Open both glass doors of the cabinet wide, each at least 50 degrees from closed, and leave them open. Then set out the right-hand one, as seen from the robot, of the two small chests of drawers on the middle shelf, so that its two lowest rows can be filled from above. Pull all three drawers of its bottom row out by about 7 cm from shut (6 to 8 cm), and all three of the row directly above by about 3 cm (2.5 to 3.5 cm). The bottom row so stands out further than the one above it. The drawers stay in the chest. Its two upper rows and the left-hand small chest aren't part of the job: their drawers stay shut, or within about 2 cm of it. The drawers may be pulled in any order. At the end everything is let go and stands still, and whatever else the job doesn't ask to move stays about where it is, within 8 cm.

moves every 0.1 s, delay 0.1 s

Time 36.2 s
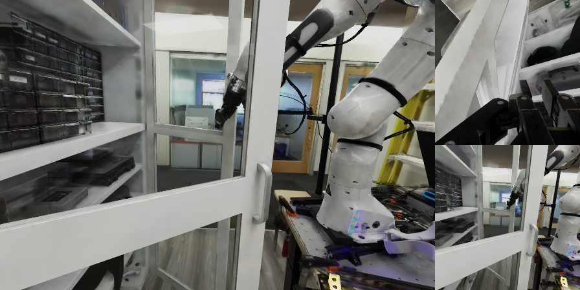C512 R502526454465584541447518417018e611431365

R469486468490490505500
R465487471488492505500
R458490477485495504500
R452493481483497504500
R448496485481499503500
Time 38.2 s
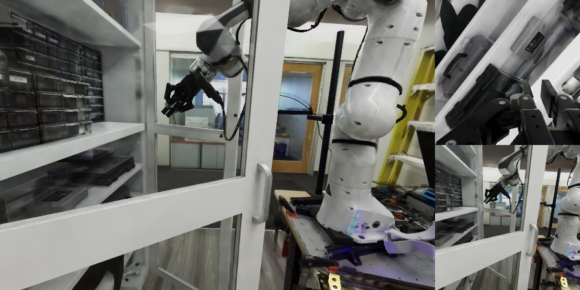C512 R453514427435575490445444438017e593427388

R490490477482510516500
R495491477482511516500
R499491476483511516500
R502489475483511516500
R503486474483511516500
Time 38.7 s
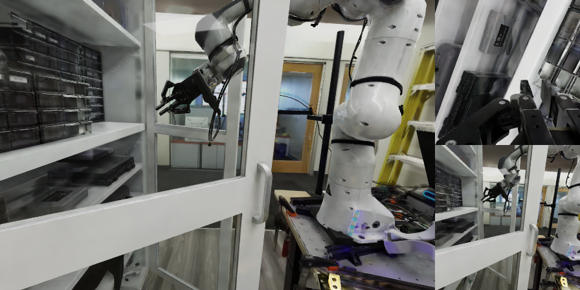C512 R449512419420558486449422463017e594427387

R504484476484511515500
R503484479486510514500
R503485482489508512500
R501487486493505510500
R500487486494504509500
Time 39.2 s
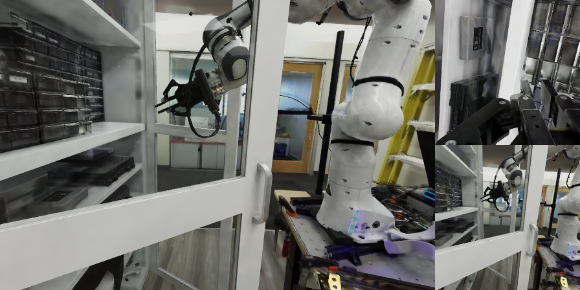C512 R451510413411544490457411486017e597427386

R499487486494503509500
R498486485493503510500
R498485485493504510500
R498485486494504511500
R498486490496502509500
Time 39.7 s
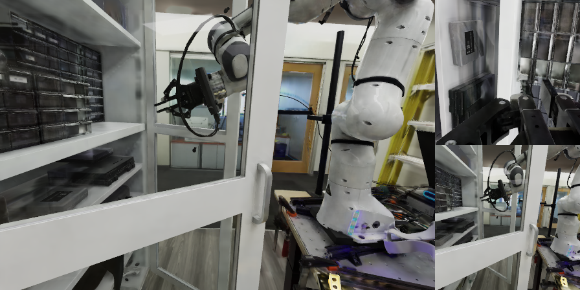C512 R451509409408538492462407496017e599427385

R498486494498501508500
R498487498499500506500
R497487499500500506500
R497487499500500506500
R497487499500500506500
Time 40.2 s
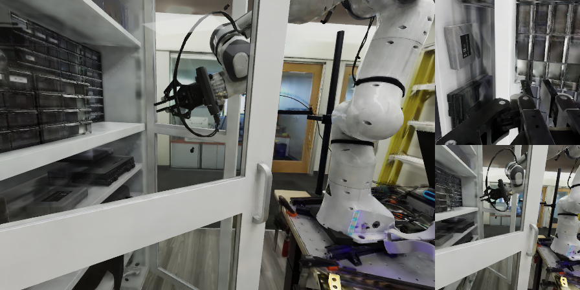C512 R451509407407535493465406499017e600427385

R498490500500500505500
R499493500500500503500
R500497500
hold
hold
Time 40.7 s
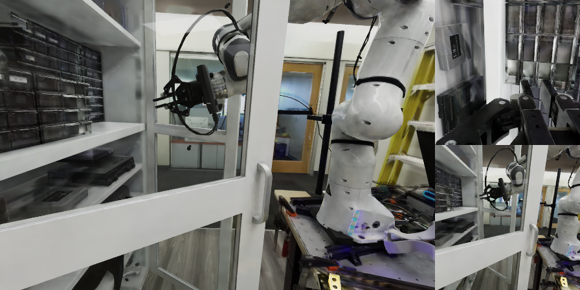C512 R451506407405531493469405499017e601427385

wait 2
R485505504
R471509507500501501500
R470510508
R459514511
R452517512500501500500
R458515510
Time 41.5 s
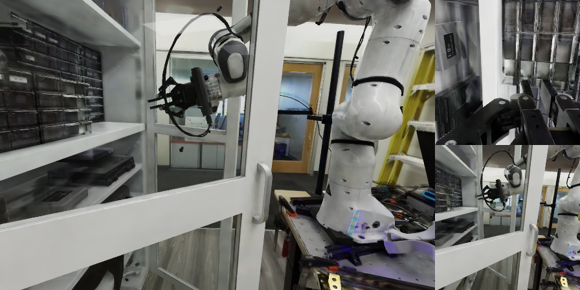C512 R445507409404529493471404499017e595427386

R454517511500501500500
R451519512500501500500
R458515510
R454517511500501500500
R451518512500501501500
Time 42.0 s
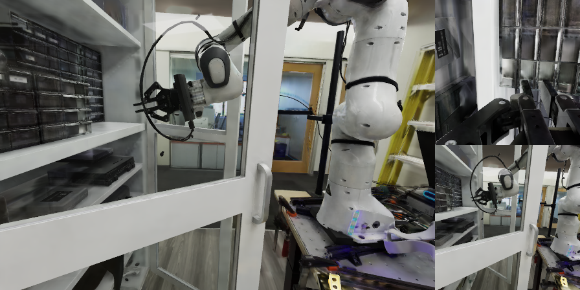C512 R433510411404527494473404500017e582430391

R458515510
R455518511
R452519512501501500500
R459516510
R455518510
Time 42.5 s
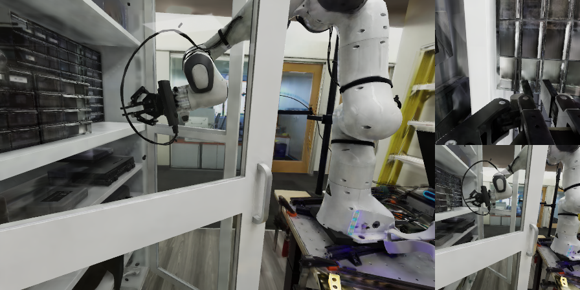C512 R420514415403524494476403500017e570434394

R451520509500501500500
R458518507
R455520507500501500500
R452522507
R459519505
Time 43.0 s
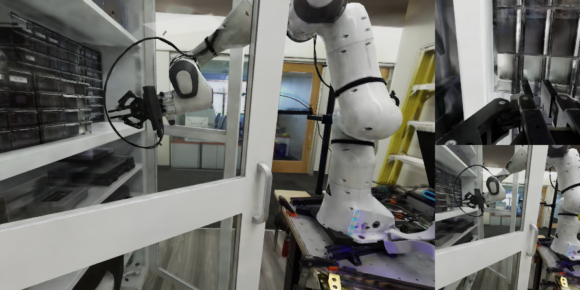C512 R408517418403522495478402500017e559440398

R458520505501501500500
R461520505
R462520504
R468518503
R471517502
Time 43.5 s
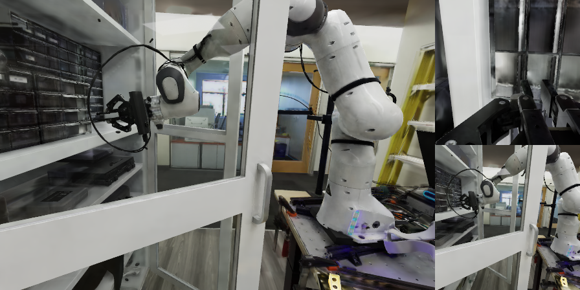C512 R396520421402519496481402500017e550447400

R475516501
R478515499
R480515498501500497500
R483515498501500497500
R484515497501500497500
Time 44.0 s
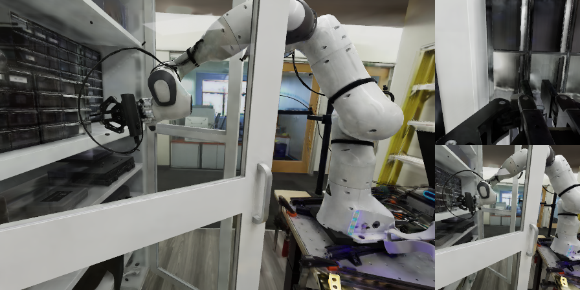C512 R390521422402518496482402500017e545452401

R484514497501500496500
R484514497501500496500
R487513496501500496500
R490513496500500496500
R493514496500500496500
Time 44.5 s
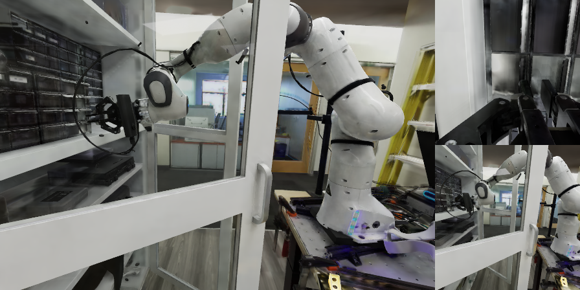C512 R387521422402518497482402500017e543454401

R494513497500500496500
R495513497500500496500
R495513496500500496500
R495511496500499497500
R496508497
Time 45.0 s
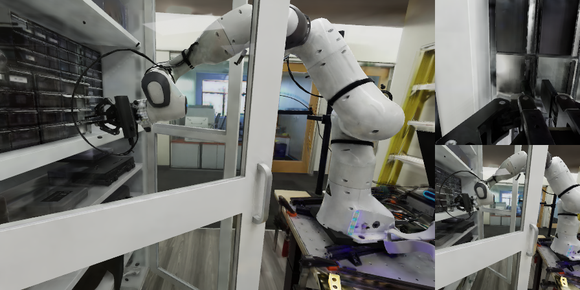C512 R386523422402519497481402499017e542455401

R498504499
hold
hold
hold
hold
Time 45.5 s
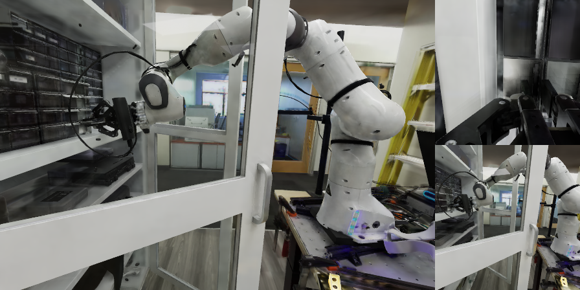C512 R385525422402521496479402499017e540457401

hold
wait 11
R500500499
R499501499
R498501499500500500483
R498501499500500500483
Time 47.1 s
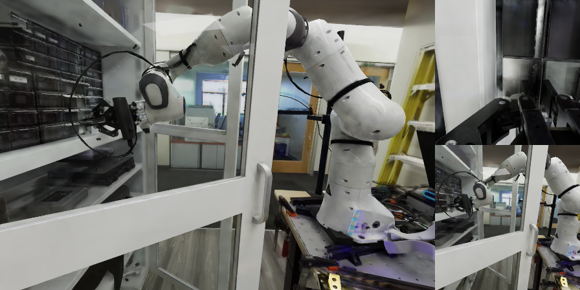C512 R385525422402521496479402499016e540457400

R498501499500500500485
R498500499500500500493
R498500499500500500493
R498500499500500500493
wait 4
R501501499
R503501499
R509502500
R515502500
R523502500
R531502500
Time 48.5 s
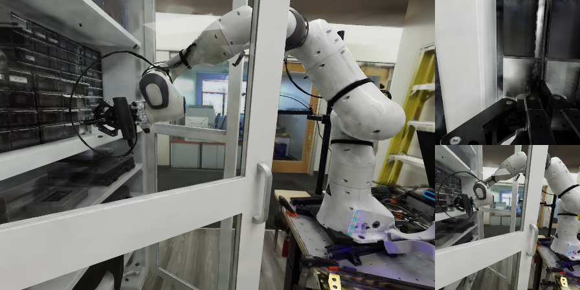C512 R385525422402521496479402500007e541456400

R535502501
R536502501
R532502501
R529502501
R526502501
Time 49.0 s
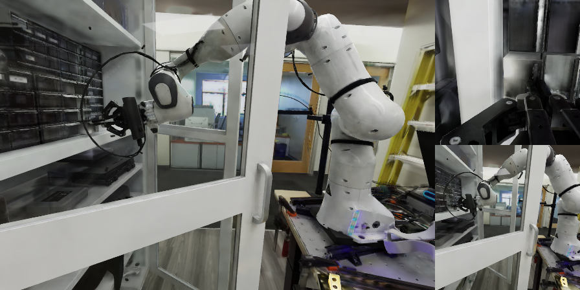C512 R392525422403522496478402500007e545451400

R524502501
R522502501
R521502501
R520502501
R519502501
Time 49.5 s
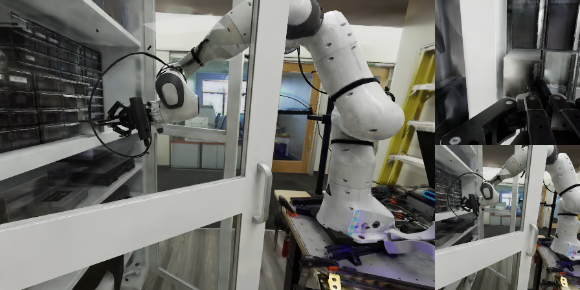C512 R398525422403522495478403500007e549448400

R516502501
R513502501
R510502501
R509502501
R508502500
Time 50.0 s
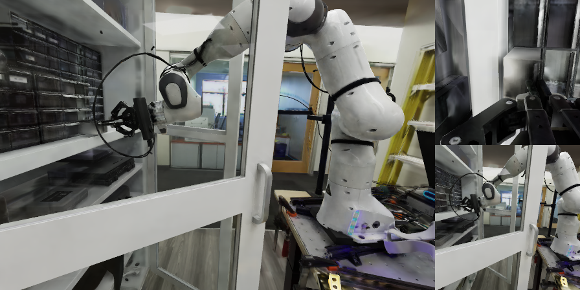C512 R400525422403522496478402500007e551446400

R506501500
R503501500
hold
hold
R498501500
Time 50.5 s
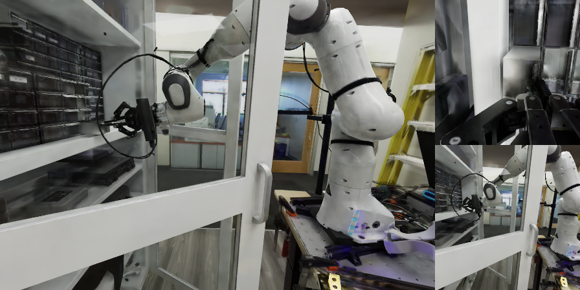C512 R402525422402521496479402500007e552445399

R498501500
R498501500501500500525
R498501500501500500525
R498501500500500500525
R497498502499500500516
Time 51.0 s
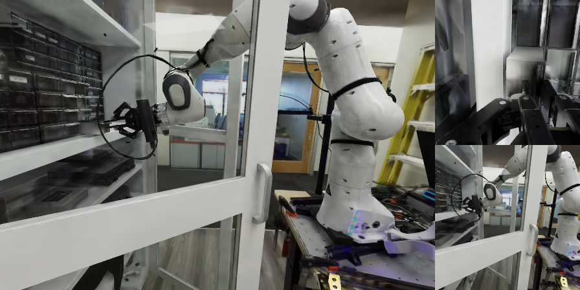C512 R403526422402521496479402499021e552445399

R496496503499501501507
R496496503
R496496503
R496496503
R497498502
